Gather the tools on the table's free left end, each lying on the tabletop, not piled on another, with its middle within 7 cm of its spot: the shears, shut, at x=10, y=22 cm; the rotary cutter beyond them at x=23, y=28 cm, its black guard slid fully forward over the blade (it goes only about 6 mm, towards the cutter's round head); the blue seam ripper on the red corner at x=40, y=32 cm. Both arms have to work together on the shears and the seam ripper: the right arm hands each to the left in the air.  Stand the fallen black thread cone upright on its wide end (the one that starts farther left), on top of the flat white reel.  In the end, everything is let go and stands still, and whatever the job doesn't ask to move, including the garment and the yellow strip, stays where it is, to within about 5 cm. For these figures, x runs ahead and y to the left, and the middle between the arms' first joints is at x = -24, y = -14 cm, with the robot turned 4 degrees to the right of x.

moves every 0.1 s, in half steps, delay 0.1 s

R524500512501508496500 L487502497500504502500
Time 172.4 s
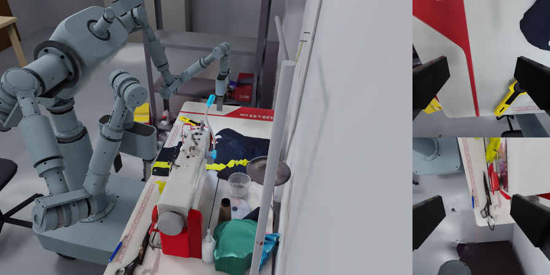C537 R451664422494600507594508467088e424661388 L523720613497600500475499403087e462697633

R548502525500516492500 L475504492503508503500
R576504540501526487494e516484506 L462510487503512505492
R597504549502532483494e524484512 L450512484504514507492
R604504550501534481493 L437514479505518511489
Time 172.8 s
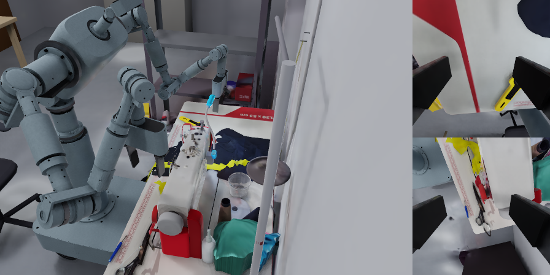C537 R464664428504600508588500453084e427659390 L517722611494600502469500405082e459699633

R607504555501534481494 L430516477507520511491
R607510555501534481493 L428518477507520511489
R607514555503536481494 L428518477505520511491
R605528548504532483493 L428516477505520511489
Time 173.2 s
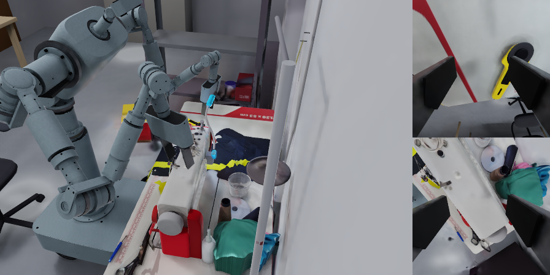C537 R488665439523597505571487431075e434659398 L502725607486599508456501410067e453702631

R606540543504526483495 L428516477507522511491e462516479
R600556534504514484494 L439514480504518509492e464512480
R592572528505502488495 L448512480504514509494
R587584517506500490495 L462510487504512507495
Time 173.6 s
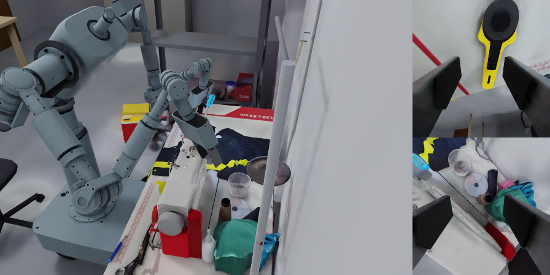C537 R512674447538593504557481420067e436664405 L488728603480597514443501418055e446705628

R582590514508500490500 L473506490501508504500
R576598505506498490495 L486502495
R570604499506498492500 L495500497
R559610489
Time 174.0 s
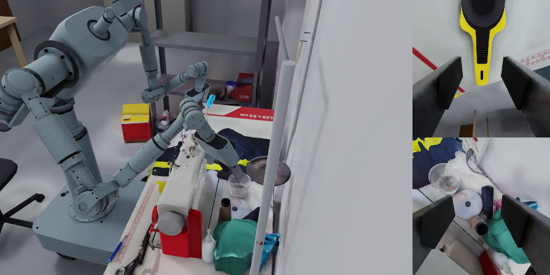C537 R529689449546588508556478420062e431671408 L483730601478596517439500421052e443706627

R553614480
R545612476
R541610473
R528586480
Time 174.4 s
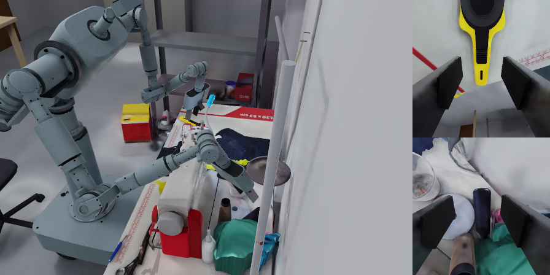C537 R544713444548587510556478420061e428677412 L483730601478596517439500421052e443706627

R517562487
R507532496
R496514501
R497506503
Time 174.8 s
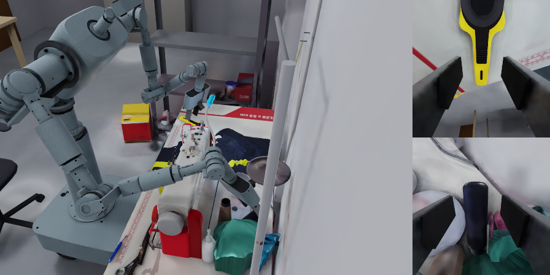C537 R548723440547588509556479420061e428678414 L483730601478596517439500421052e443706627

R497506503
R497506503
R497506503
R496504501
R498502500
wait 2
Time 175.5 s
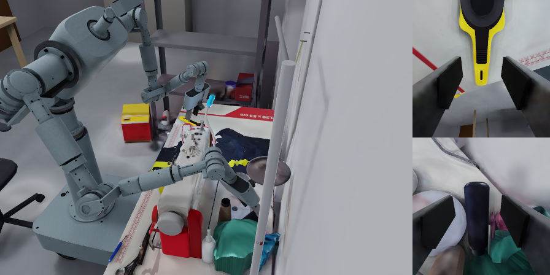C537 R547724441547588510556479420061e428678414 L483730601478596517439500421052e443706628

hold
R507520502500502500500 L497516503
R512542505500504500500 L493534506500502500500
R512546507 L492536508
R514540507 L492532508
R514528505 L493526506
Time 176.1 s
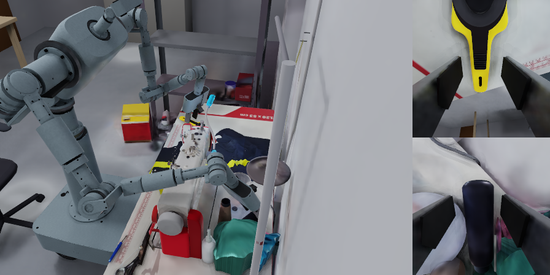C537 R550731442547588509554480419061e428679417 L482735601479596516439499421052e440707630

R509520504 L493520506
R504510501500502500460 L497510503500500500460
R500502500498502500460 L498502500500500500460
R498500500498500500460 L500500500500500500466
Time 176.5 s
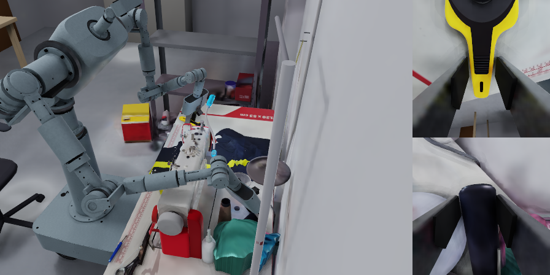C537 R552734443548587509553479418045e429679419 L481738602478596516439499421033e438708632

R500500500500498500460 L500500500500500500470
R500502500500500500460 L500500500500500500470
L500500500500500500470
hold
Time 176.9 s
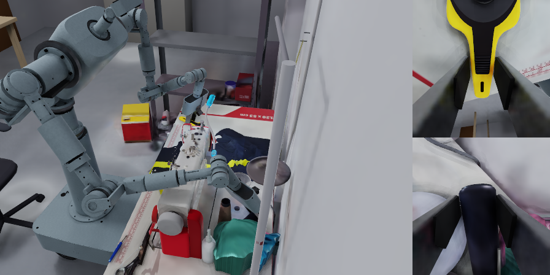C537 R552734443548587509554479419045e429679419 L481738602478596516439499421031e438708632

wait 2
R500480508 L502482501
R502460516 L505466505
R508440523 L514464507
R513422526 L517468508
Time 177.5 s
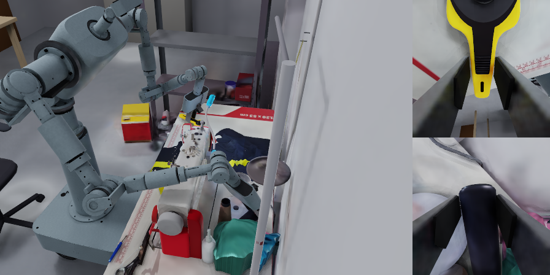C537 R551730445546588508554479419045e431678419 L482734604478596517439500421031e440707632

R512434522 L511482503
R510452516 L504496501
R504476509
R503492503
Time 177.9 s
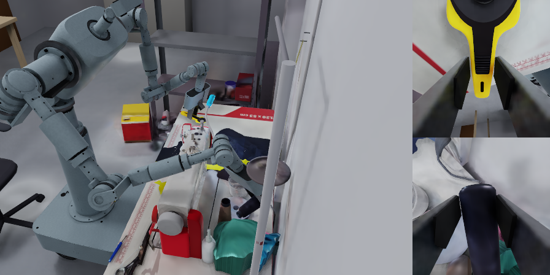C537 R553718448547588508554479419045e435674420 L484731605479596517439500421031e442706631

hold
hold
R495476514492494502490 L511498501500484500490
R490454525483490504490 L522498505500468500490
R482422535471486507490 L537496509500448500490
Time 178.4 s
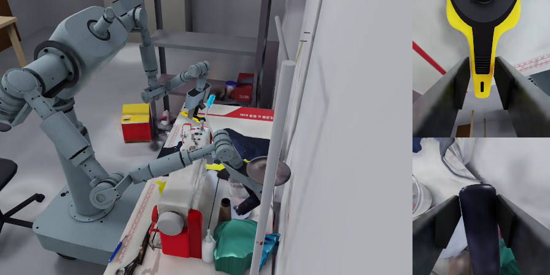C537 R552717449545589507556478420045e436673420 L484731605478596516442500419031e442706630

R472402542464482511490 L549496512500434500490
R456392530455476511490 L555496513500428500490
R439396511450472513490 L555498513500426500490
R431400497448474513490 L555498513500426500490
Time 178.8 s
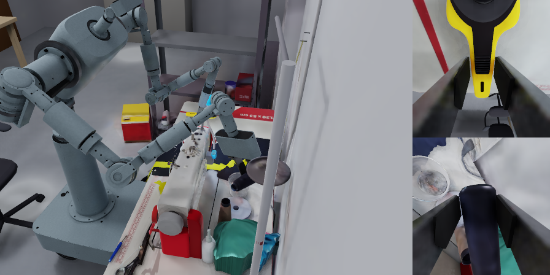C537 R542696456537592485570462440045e446660425 L495731608473596503491501400031e447703622

R427404490450474513490 L555498513498428500490
R419414481448472515490 L555500513498428499490e527486491
R414422472446474516490 L555502513500426500490e525488500
R409440459446474514490 L553504515500430500490
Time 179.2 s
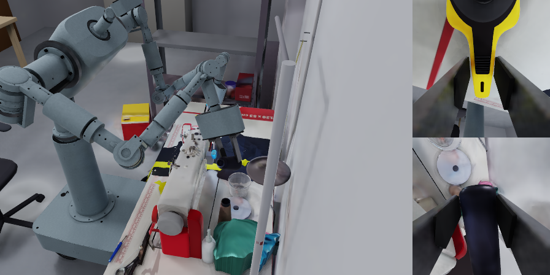C537 R524678453531584456584454472045e452648423 L506731610475596487546500411031e452700616

R406458448446472514490 L551504514500434500490
R405478435446472516490 L533516508500458500490
R404488432448474515490 L515528502500482500490e491510531
R403492428450476515490 L502526501e487516547
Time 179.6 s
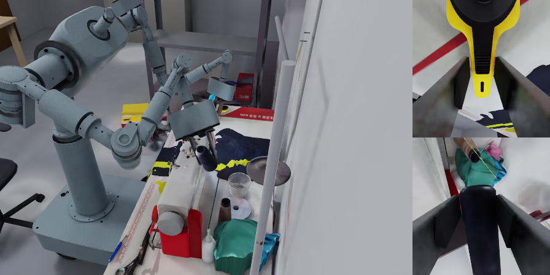C537 R504670441534565432592461508045e451641415 L516733612482596479576500435031e454698614

R405494427450474515490 L500520506
R413510435456478513490 L499516502
R422526444462482512490 L500516500
R452540467479490507490 L500510500500500500516e496508532
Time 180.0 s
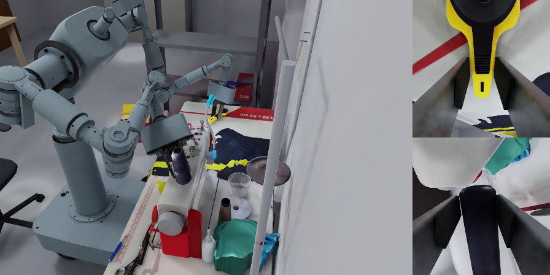C537 R484671427541543420591478535045e447638404 L516738612482596479577500437031e452700620

R478548487495496503490 L498502500500500500516e497506536
R493538496 L497500505500502500511
R498526499
R500512500500500500524e504490501 L502468501
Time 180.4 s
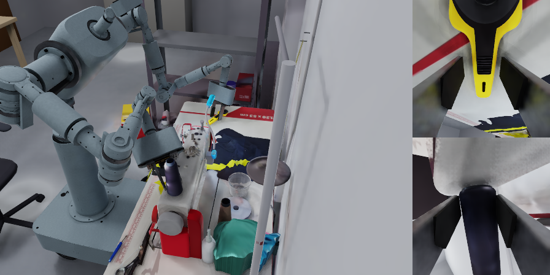C537 R479679424543539419590483539045e444641401 L516738612482596479577500436047e453701624

R500504500500500500524e506484500 L503434503e532486512
R500498498500500500518 L512424505e539482517
R500500500 L500500500
R500500500 L500500500
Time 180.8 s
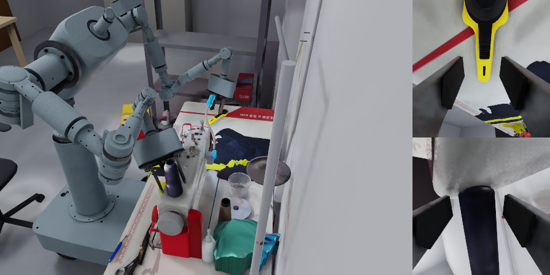C537 R480679424543540419590482539068e444640402 L516729613483596479577500436047e457699625

L493486504
L506488500
hold
hold
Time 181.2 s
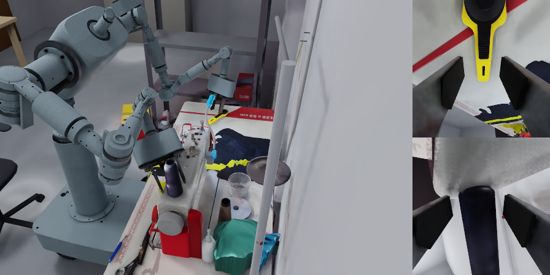C537 R480679424543540419590482539068e444641402 L516728613482596479577500436047e457699626

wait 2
R500482498505500503500
R500466498510502506500
R501460496530508513500
R500462494547512523500
R499458490554516525495
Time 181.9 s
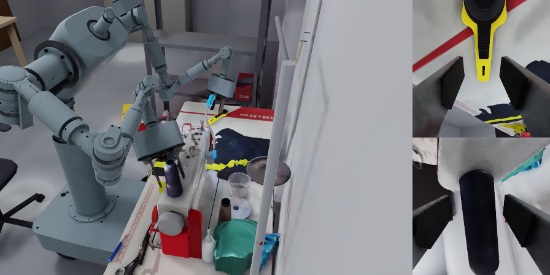C537 R479674424536556425593485533068e443637397 L516728613482596479577500436047e457699626

R499458490554516525495e473470451
R499458490552516526495e474470455
R499458490552514524500
R500470494539510517500
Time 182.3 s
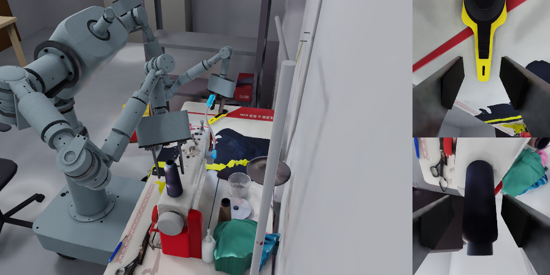C537 R479665422514586451598494519062e438632388 L516728613482596479577500436047e457699626

R500478494526508512500
R500490498514504507500
hold
hold
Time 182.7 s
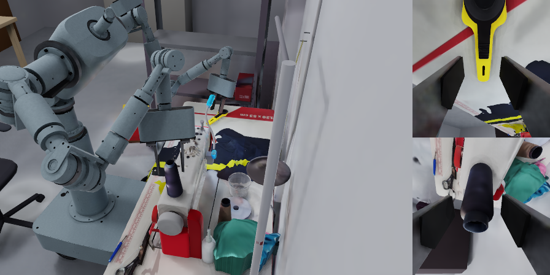C537 R479661421506594466599499513062e435631385 L516728613482596479577500436047e457699626

hold
hold
R500500500500500500460
R500500500500500500460
R500500500500500500460
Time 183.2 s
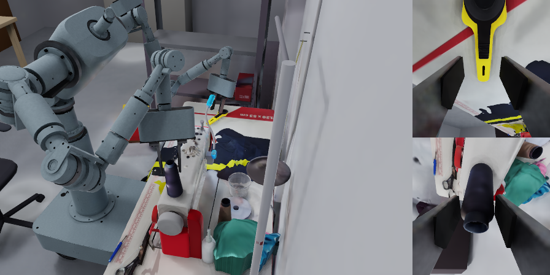C537 R479661421506594466599499513038e435631385 L516728613482596479577500436047e457699626

R500500500500500500469
R500500500500500500469
R500500500500500500469
R510476506
R518454512
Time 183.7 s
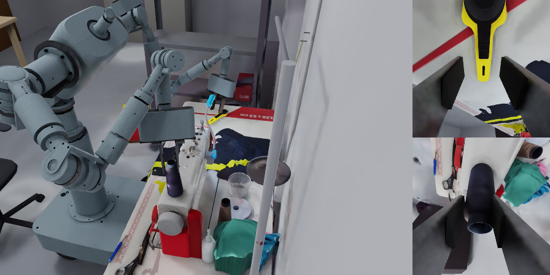C537 R479661421506594466599499513032e435631385 L516728613482596479577500436047e457699626

R555460538
R585478559
R596490570
R600496569
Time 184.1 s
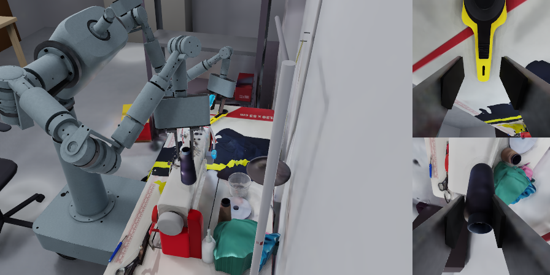C537 R492654430505594466599499513032e445625396 L516728613482596479577500436047e457699626

R600502569
R598504570
R588534562
R579564552
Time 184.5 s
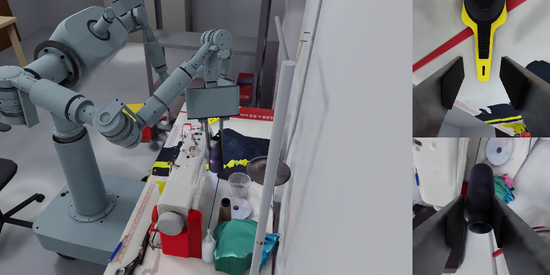C537 R513656444506594466599499513032e455620413 L516728613482596479577500436047e457699626

R556594533
R536612522
R526620512
R525620510
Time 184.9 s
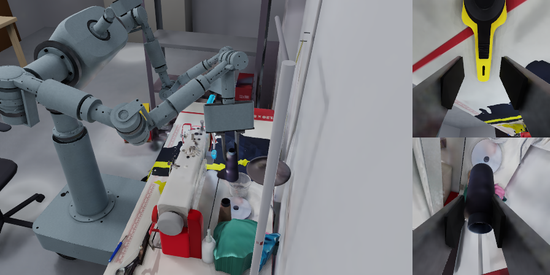C537 R526676450506594466599498513032e457626422 L516728613482596479577500436047e457699626

R520618505
R516614504
R511588501
R504562501
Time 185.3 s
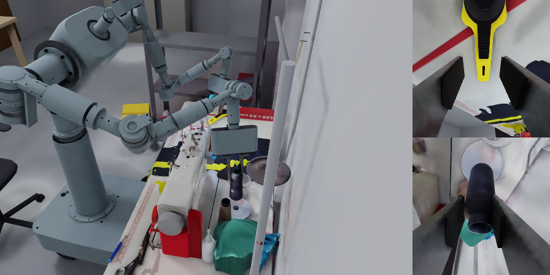C537 R530697451506594466599498513031e456636426 L516728613482596479577500436047e457699626

R502530500
R500508500
hold
hold
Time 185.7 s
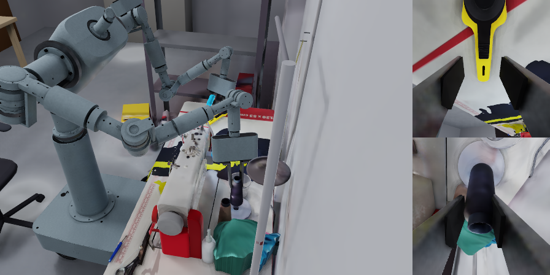C537 R531705451506594466599499513031e456640427 L516728613482596479577500436047e457699626

R497522497501500496490
R496544493504500493490
R494542493
R497528497
R500512500500500498531
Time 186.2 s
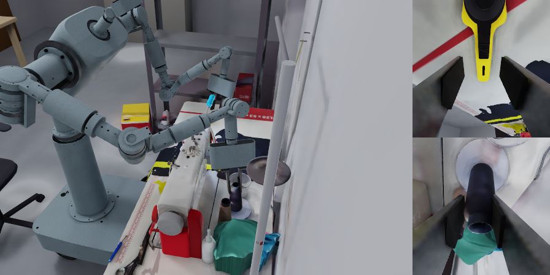C537 R530712450508594468599496514031e453644424 L516728613482596479577500436047e457699626

R500502500500500498531
R500500500500500500523
hold
hold
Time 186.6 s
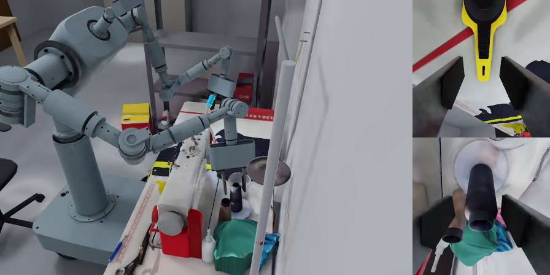C537 R530713451509594468599495514062e453644424 L516728613482596479577500436047e457699626

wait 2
R500474502
R500448502
R496414501
R490392501502502500500
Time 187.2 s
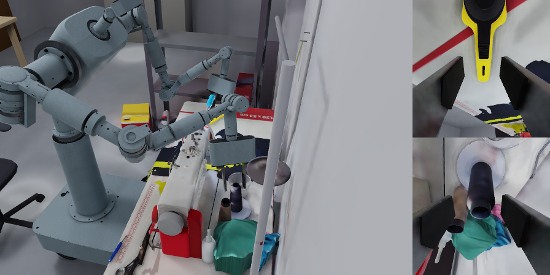C537 R530706451509594467599496514062e454641423 L516728613482596479577500436047e457699626

R480384493506506500500
R467386486509510502500
R446402468509512502500
R431418458508512500500
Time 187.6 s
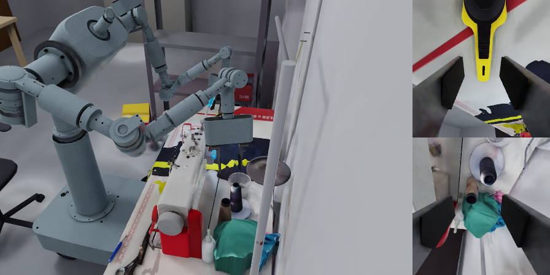C537 R523683449506596471600497509062e454633417 L516728613482596479577500436047e457699626

R417452441508510500500
R408480433509510502500
R403494428509510502500
R403494428509510502500
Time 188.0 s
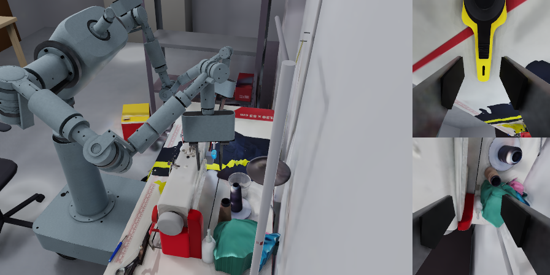C537 R507673439503597477600497502062e448633403 L516728613482596479577500436047e457699626

R401494426507510502500
R401494428507510502500
R403494428509510502500
R403494428509512502500
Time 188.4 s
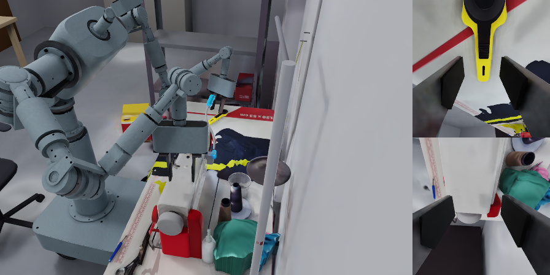C537 R484672423500599483600499494062e431639383 L516728613482596479577500436047e457699626

R400508431507512502500e407522433
R399520435507510502500e395520436
R409550449507508502500
R418576461506508500500
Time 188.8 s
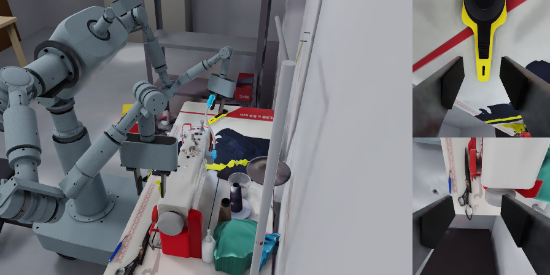C537 R465673411498599489599501487062e413642370 L516728613482596479577500436047e457699626

R423594474506506500500
R429602479504506501500
R432604482509510502500
R430604483513514501500
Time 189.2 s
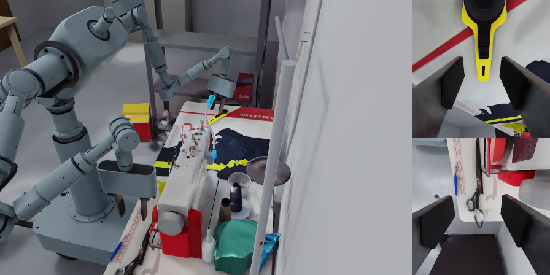C537 R449694405499600495598500482062e384643360 L516728613482596479577500436047e457699626

R429606479513514501491
R427606480511512501491
R427600481511510501483
R427598481511510501486
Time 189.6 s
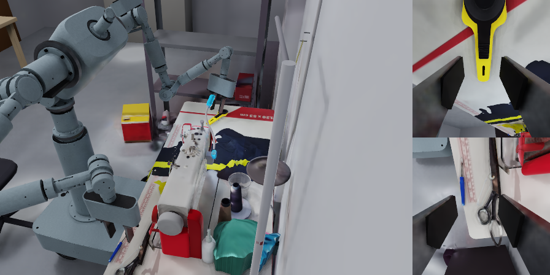C537 R437716402502600506596500472050e361632355 L516728613482596479577500436047e457699626

R442574484506508500489
R455552487502506501492
R480526493
R489508497
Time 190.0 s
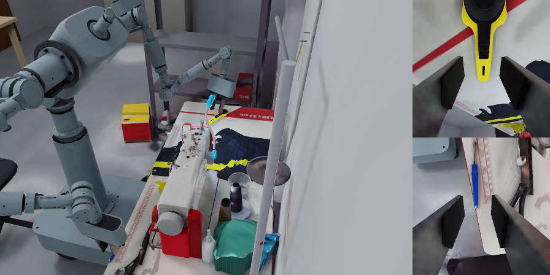C537 R427729401502599511595501468035e353620354 L516728613482596479577500436047e457699626

hold
hold
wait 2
R499520496
R499540494497500497500
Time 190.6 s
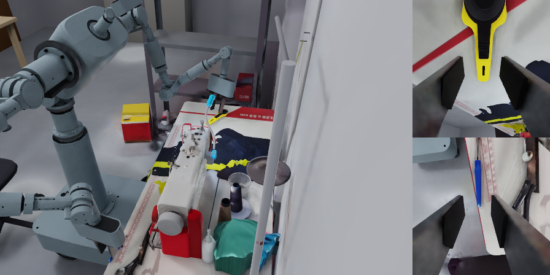C537 R426731400502599510595501467035e353620354 L516728613482596479577500436047e457699626

R498542499
R497536503
R501528504
R499522504
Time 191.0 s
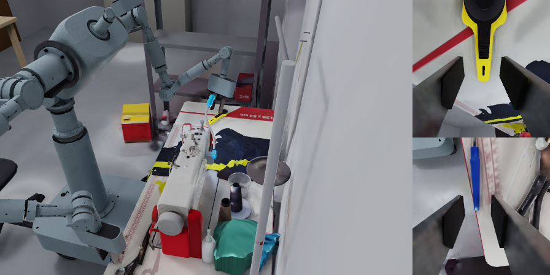C537 R426738399504600509595499468035e353624354 L516728613482596479577500436047e457699626

R500510502500500500465
R500502500500500500465
R500500500500500500483
R500500500500500500493
